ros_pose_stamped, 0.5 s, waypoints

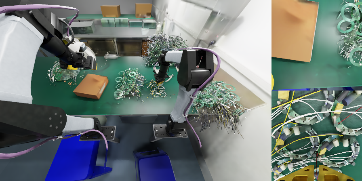R 363 -217 64, -2 0 -100, 24 -97 -1, 1. L 271 264 297, 44 -3 -90, -4 -100 1, 93. Camera -85 -1 552, 61 -2 -80, -3 -100 1
right_pose: {position: {x: 0.3626, y: -0.2175, z: 0.0643}, orientation: {x: -0.993, y: -0.119, z: 0.010, w: 0.002}}
right_gripper: {position: 0.0005}
left_pose: {position: {x: 0.2705, y: 0.2643, z: 0.2968}, orientation: {x: 0.974, y: -0.017, z: 0.228, w: 0.011}}
left_gripper: {position: 0.0930}

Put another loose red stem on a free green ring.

right_pose: {position: {x: 0.3606, y: -0.1968, z: 0.0763}, orientation: {x: -0.987, y: -0.160, z: 0.006, w: 0.001}}
right_gripper: {position: 0.0000}
left_pose: {position: {x: 0.2704, y: 0.2642, z: 0.2969}, orientation: {x: 0.974, y: -0.017, z: 0.228, w: 0.011}}
